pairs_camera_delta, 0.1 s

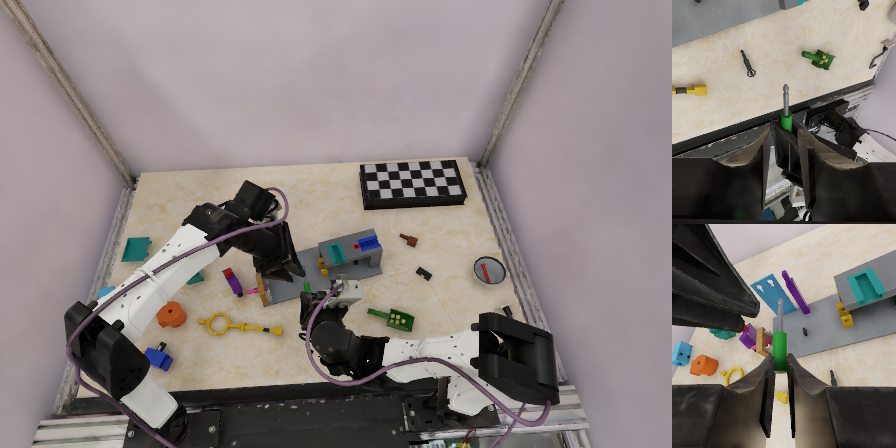R -62 158 862, -32 -68 66, 86 9 51, 13. L -91 104 848, 49 33 80, 85 -39 -35, 30. Camera 983, 0 -56 -83

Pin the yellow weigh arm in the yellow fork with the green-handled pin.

R: position x=+27 y=-8 z=+1 rotation rx=-0.5 ry=+1.2 rz=-0.9 grip=-13 | L: position x=-13 y=+7 z=+6 rotation rx=+1.5 ry=+1.8 rz=+4.3 grip=+10
